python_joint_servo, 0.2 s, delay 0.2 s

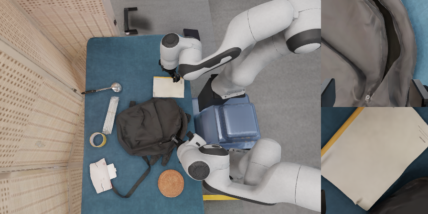R joints -11 -25 10 -158 6 132 90, 360 -259 209, -2 1 -100, -62 79 2, 85. L joints -27 -35 14 -167 -19 142 88, 332 113 225, 8 -38 -92, -72 61 -32, 62. Camera 430 183 1195, -1 -25 -97, -100 6 0
right.servo_j([-0.184, -0.441, 0.166, -2.759, 0.109, 2.299, 1.578])
right.gripper.move(0.085)
left.servo_j([-0.467, -0.617, 0.248, -2.922, -0.338, 2.472, 1.529])
left.gripper.move(0.062)

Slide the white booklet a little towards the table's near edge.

right.servo_j([-0.215, -0.385, 0.197, -2.759, 0.119, 2.360, 1.715])
left.servo_j([-0.622, -0.456, 0.294, -2.934, -0.484, 2.664, 1.620])
